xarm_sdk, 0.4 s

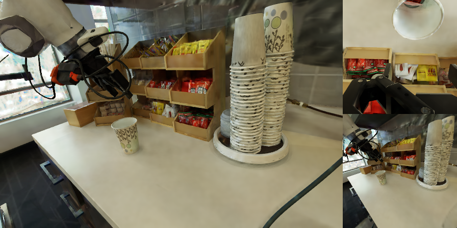R 492 -19 198, 50 0 -87, -3 100 -2, 82. Camera 202 -516 338, 66 64 -38, 66 -74 -12
arm.set_servo_cartesian([491.7, -19.3, 198.1, -179.0, 30.1, -177.8])
arm.set_gripper_position(788)

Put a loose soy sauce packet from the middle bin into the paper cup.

arm.set_servo_cartesian([501.4, -20.5, 215.6, -180.0, 19.4, -179.8])
arm.set_gripper_position(850)
